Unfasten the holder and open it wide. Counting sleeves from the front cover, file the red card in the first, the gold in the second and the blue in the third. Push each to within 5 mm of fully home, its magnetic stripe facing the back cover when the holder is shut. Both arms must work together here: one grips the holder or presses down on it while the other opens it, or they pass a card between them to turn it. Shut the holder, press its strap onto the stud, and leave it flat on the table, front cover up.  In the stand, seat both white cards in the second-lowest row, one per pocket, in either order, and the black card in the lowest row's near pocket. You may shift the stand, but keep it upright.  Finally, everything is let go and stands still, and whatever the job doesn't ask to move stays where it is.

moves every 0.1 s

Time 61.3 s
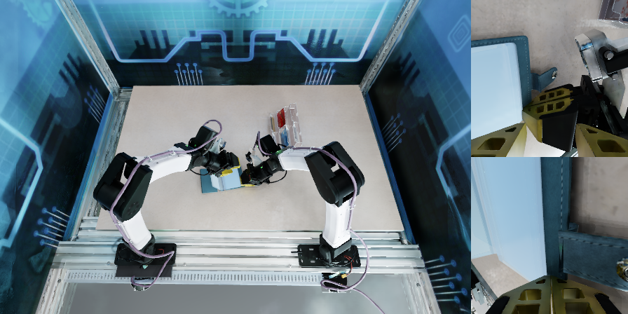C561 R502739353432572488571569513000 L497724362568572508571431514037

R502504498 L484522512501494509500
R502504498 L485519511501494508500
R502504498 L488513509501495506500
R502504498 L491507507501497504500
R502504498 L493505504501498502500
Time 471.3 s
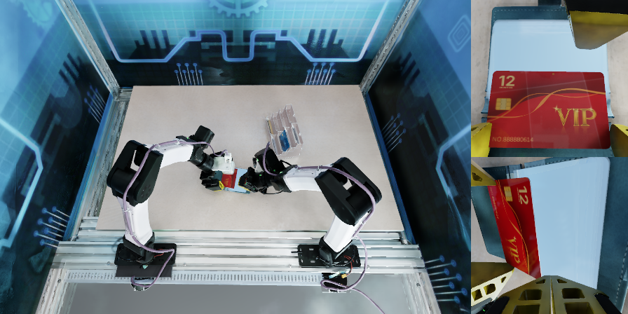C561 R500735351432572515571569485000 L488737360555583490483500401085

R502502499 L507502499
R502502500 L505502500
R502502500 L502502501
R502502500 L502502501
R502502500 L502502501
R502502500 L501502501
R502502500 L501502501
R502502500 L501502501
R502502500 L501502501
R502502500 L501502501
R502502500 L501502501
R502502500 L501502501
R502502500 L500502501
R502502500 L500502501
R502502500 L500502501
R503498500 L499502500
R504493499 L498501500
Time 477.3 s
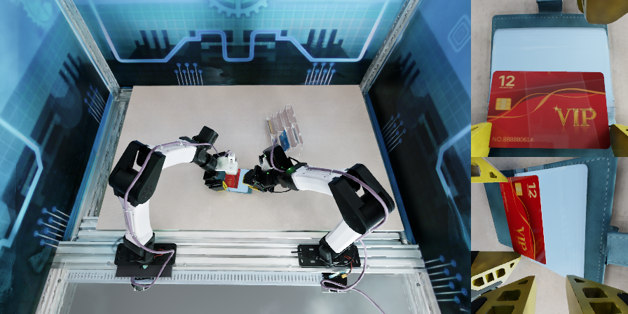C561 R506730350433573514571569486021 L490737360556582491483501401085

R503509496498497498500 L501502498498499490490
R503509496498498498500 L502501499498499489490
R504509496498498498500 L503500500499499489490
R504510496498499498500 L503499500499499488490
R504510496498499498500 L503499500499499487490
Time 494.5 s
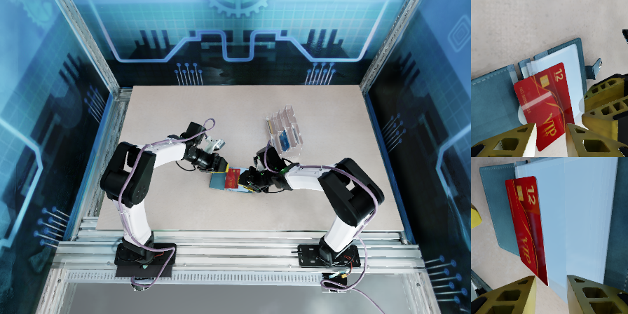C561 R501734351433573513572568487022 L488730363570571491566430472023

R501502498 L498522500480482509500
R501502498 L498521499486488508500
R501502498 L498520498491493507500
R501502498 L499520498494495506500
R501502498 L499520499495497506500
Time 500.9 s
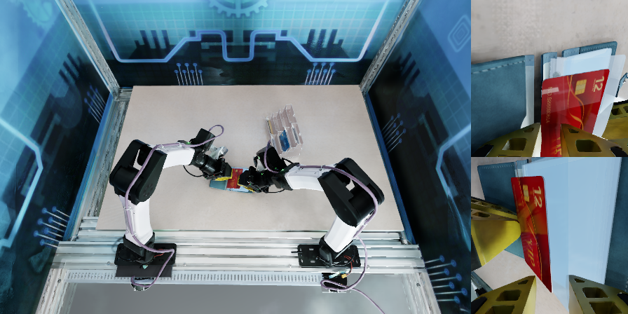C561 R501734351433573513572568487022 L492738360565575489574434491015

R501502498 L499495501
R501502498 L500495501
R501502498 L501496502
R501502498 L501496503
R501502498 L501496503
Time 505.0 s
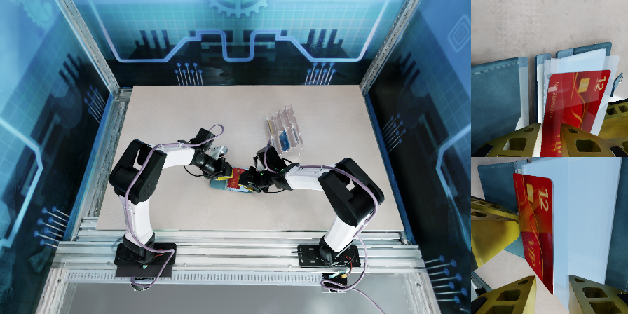C561 R501734351433573513572568487022 L492738360566574489574433491015

L499501501
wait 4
L499500500
L499499500
L500498500
L500497500
L500496500
L500496500
L502496500
L503496500
L505496499
L506496499
L506496499
L505496501
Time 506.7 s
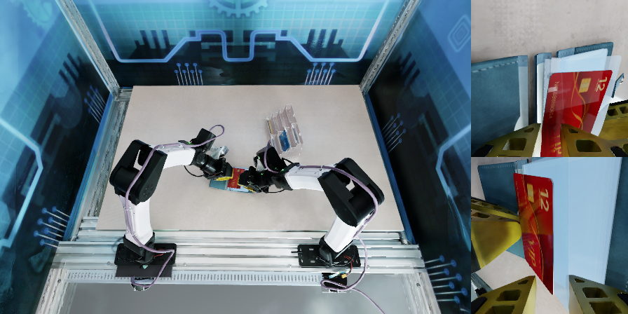C561 R501734351433573513572568487022 L493738360566575489574433492015

L505495501
L505495501
L505495501
L505495501
L505495501
L504496501
L504496501
L504496501
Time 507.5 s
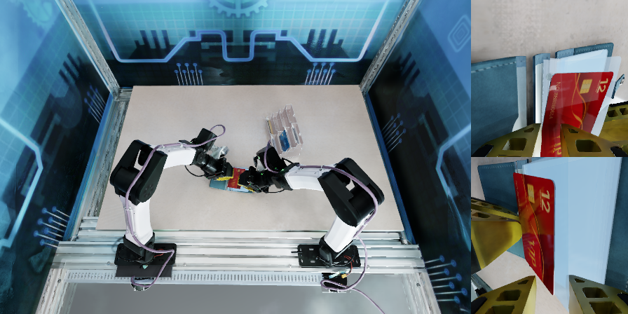C561 R501734351433573513572568487022 L493738360565575489575434492015

L503496501
L503496501
L503496501
L503496501
L502497501
hold
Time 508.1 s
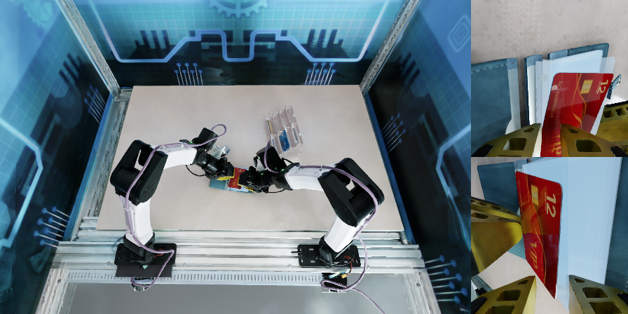C561 R501734351433573513572568487022 L494737360565575489575434491015

hold
L501498500
L503498499
L504498498
L505498498
L505498498
L505498498
L505498498
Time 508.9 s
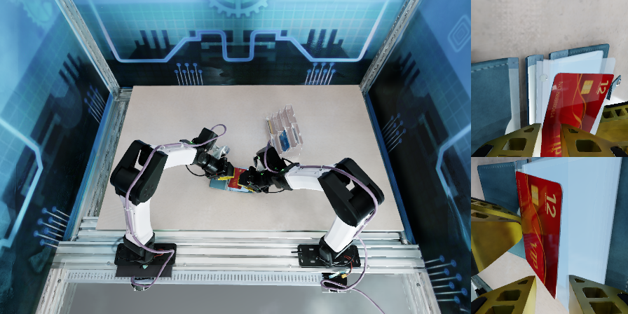C561 R501734351433573513572568487022 L494737360565575489575434493015

L505498498
L505498498
L505498498
L504498498
L503498498
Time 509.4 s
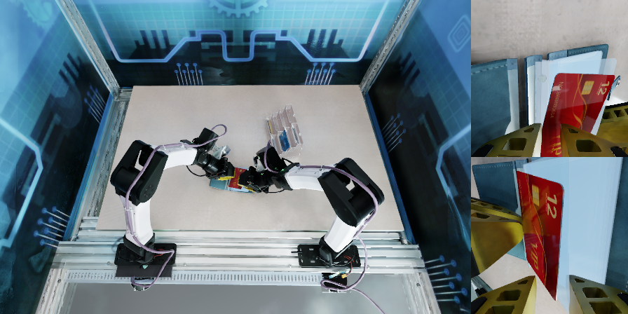C561 R501734351433573513572568487022 L494737360565575490575434493015

L503498498
L502498499
L502498499
L502497499
L502496499
L502495499
L502494499
L502494500
L501494500
L502494500
L502494500
L502494500
L502494499
L501494500
L501494500
L501494500
L501494500
L497496500
L493498501
L489498497
L486498493
L486498493
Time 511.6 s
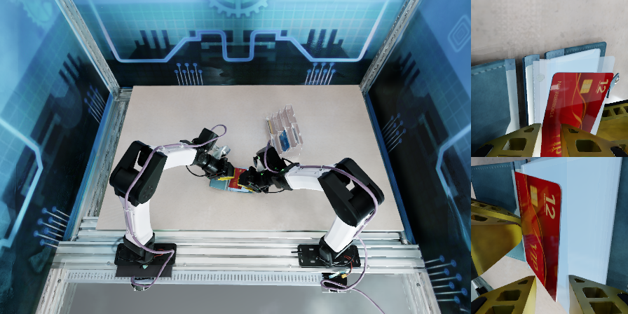C561 R501734350432573512571569487022 L494737359565575490575434491015

L487500491
L489502490
R501501501 L489503489
R502502502 L490504488
R503502503 L491505488
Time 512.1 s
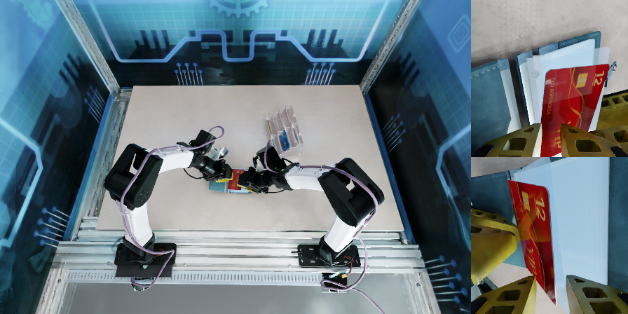C561 R501734350431572511571569486022 L493735356566574490574433491015

R503502503 L491506487
R502501504 L490510492
R502501504 L484520497499496506500
R501500503 L481525500498495508500
R501500503 L480526500498495509500
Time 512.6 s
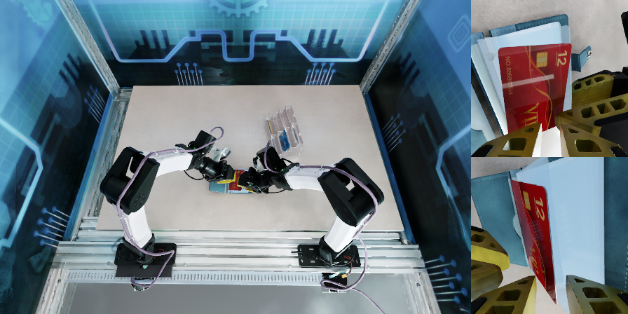C561 R501734349432572511571569486021 L495730354571569487568428487015

R501500503 L480525501498495509500
R502501503 L480525501499495509500
R502501503 L481523502499495509500
R501501503 L484519504500495508500
R501500503 L488514507501496507500
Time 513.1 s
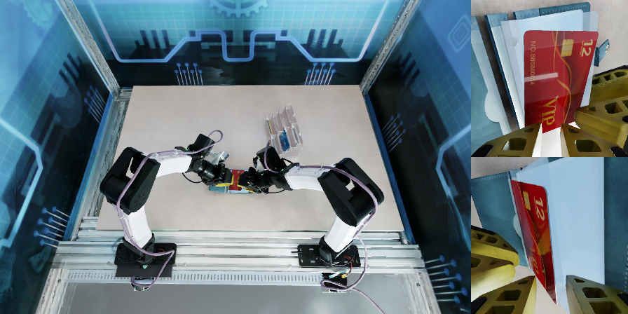C561 R501734349432572511571569486021 L493734352568572487571430490015

R501500503 L491511507501497505500
R501500503 L495508504500498503500
R502500503 L497506501
R501501503 L499504500
R501501503 L500502499
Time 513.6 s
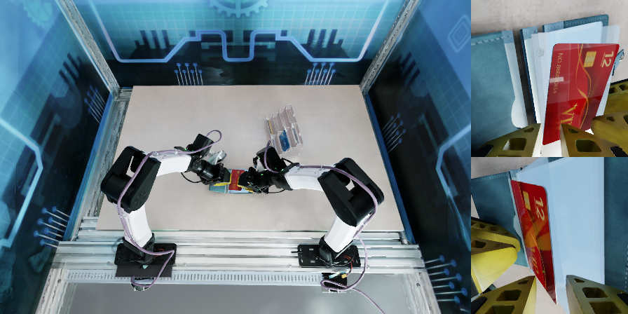C561 R501734349432572511571569486021 L491736354566574490574433491015

R502500503
R502500503
R501501503
R501501503
R503498503 L500500497499498500500
R504495503 L499500495500496500500
R505493503 L498500493499494500500
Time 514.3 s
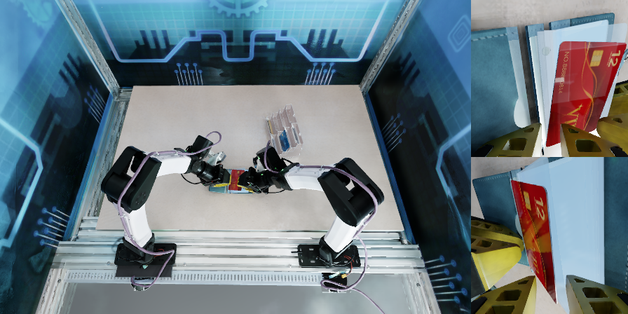C561 R501734349432572511571569486021 L490738353566574490574433492015

R506493502 L498497492500492500500
R506493502 L498493493501490500500
R506493502 L498493494500491501500
R505493502 L500493497500494501500
R505493502 L503493499501497501500
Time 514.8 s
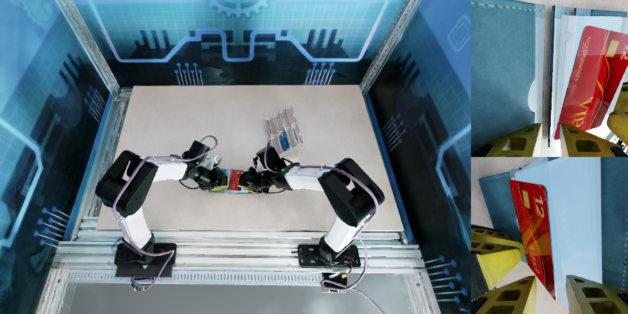C561 R501734349432573511571569486021 L488739351567574495574433500015

R504493502 L503493499
R504493502 L503493499
R503493502 L503493499
R501493503 L503493499
R500493504 L503493500
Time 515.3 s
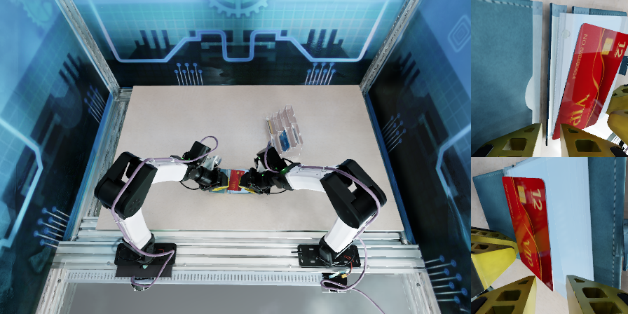C561 R502734348434575510573566485021 L489738351566575497575434500015

R499493505502500502500 L502495500
R498494505502500502500 L501497500
R497494504502500502500
R496494504502500502500
R496494504502499502500
R497494504502499502500
R497494504502500502500
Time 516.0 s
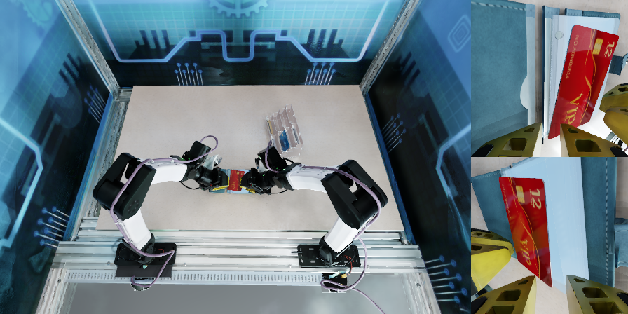C561 R503734348435575510574566485021 L489737351566575498575434499015

R497495504
R496495503
R496495503
R496495503
R496496503
R496496503
R496496503
R496496503
R497497503
R497496503
R497497503
R497497502
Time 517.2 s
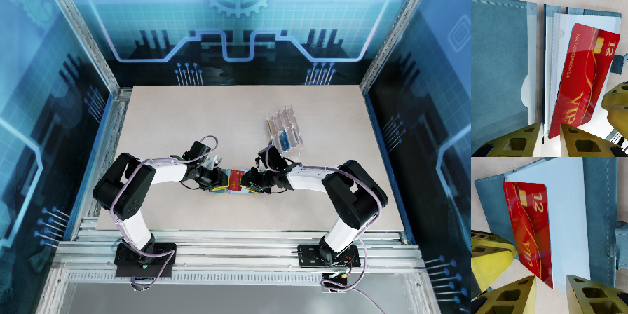C561 R503733349434575511573566485021 L489737351566575497575434500015

R498497502
R499498501
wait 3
R500501500
R500503500
R500504500
R500506499
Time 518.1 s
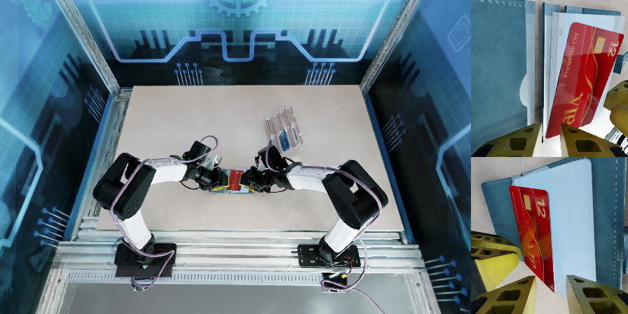C561 R503732350434574513572568486021 L489737351566575497575434500015

R501508498
R501510498
R502511497
R503511496
R504512495497499498500
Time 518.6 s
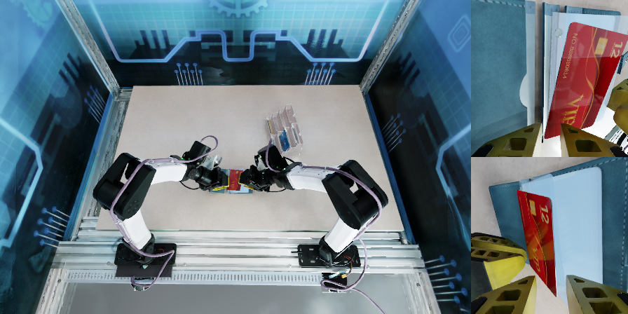C561 R502732351433573514571569488021 L489737351566575497575434500015

R504512494497499498500
R503512494497499498500
R503512494497499498500
R503510494497499498500
R503507495
R502504496
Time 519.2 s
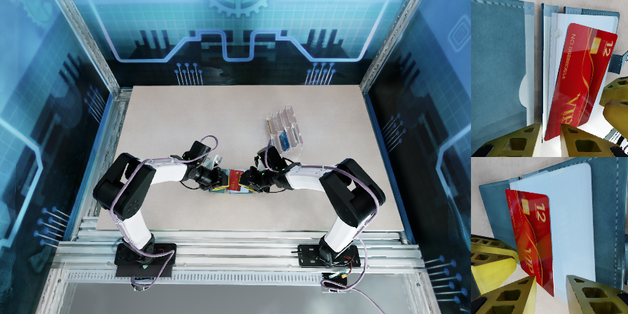C561 R502734350433574513572568486021 L489737351566575497575433500015

R502503496
R502503496
R502503497
R502503497
R502503497
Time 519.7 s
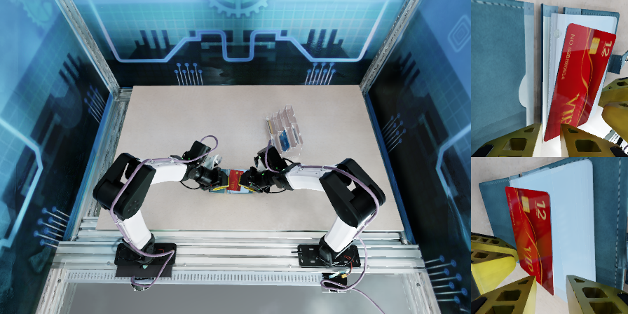C561 R502734350433573512572568487021 L489737351567575497575433499015

R502503498
R502503498 L502500500
R502503498 L504500500
R502503498 L506500500
R502503498 L507501500
R502502498 L507502500
R502502498 L508503501
R502502498 L510503501
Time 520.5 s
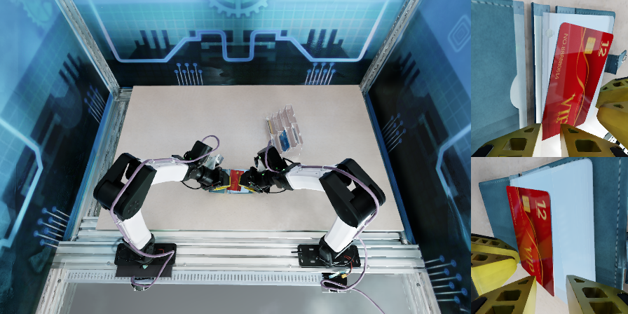C561 R502734350433573512572568487021 L490736351566575497575434500015

R502502498 L512503502
R502502498 L510503502
R502502498 L505506503
R502502498 L501508502
R502502498 L501508502
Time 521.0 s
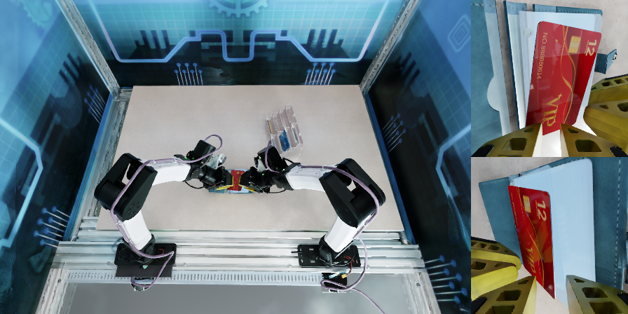C561 R502734350433573512572568487021 L493735351567574497574433498015

R501502499 L501509502
R501501499 L501509502
R501501499 L501508502
R501501499 L500507501
R501501499 L500504501
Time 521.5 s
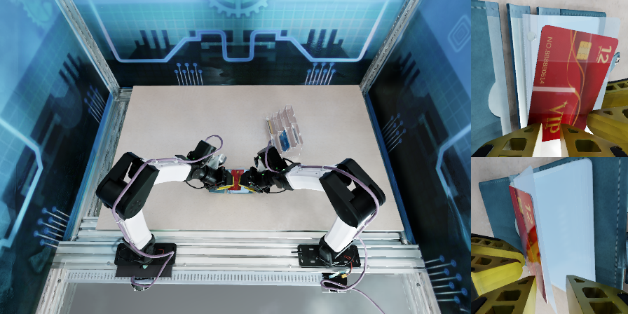C561 R502734350433573512572568487021 L493736351567574497574433499015

L500504500
L500504500
L499503500
R501497499 L499503501
R501493499 L499503500
R501493499 L500503500
R501493499 L499503500
R500494499 L499503500
R498494500 L499503500
R498494501 L499503500
R497495502 L499503500
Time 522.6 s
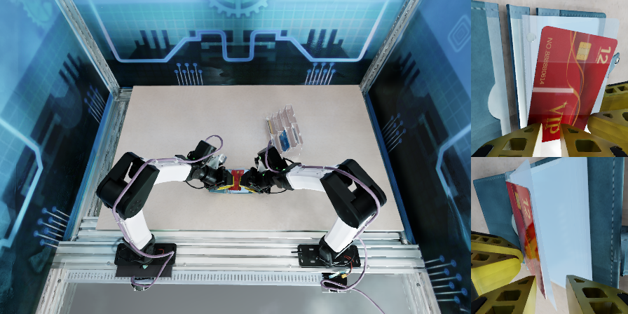C561 R503734349434574511573567486021 L493736351567574497574433499015

R497497503 L499503500
R497498503 L499503500
R498500504 L499503500
R498502504 L499503500
R498502504 L499503500
R497502503 L499503500
R497502503 L499503500
R497501503 L499503500
R498501504 L499503500
R498502504 L499503500
R498502504 L499503500
R498502503 L499503500
R498502503 L499498500
R498502503 L499492500
R498502503 L499492500
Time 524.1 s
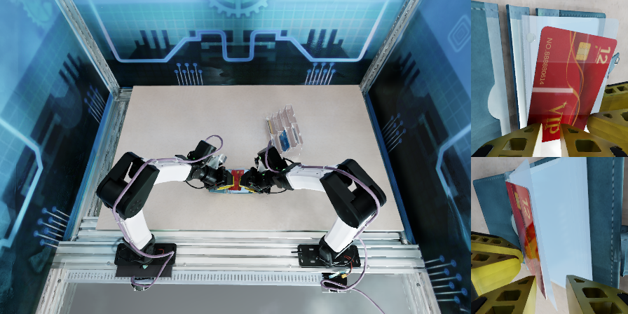C561 R503734349434574511573567486021 L494736351567574497574433499015

R498502502 L499493500
R498501502 L498494499
R498501502 L498494499
R498501502 L493494499
R498501502 L488494499
R498501502 L484494498
R498501502 L482495497
R498502502 L481495497
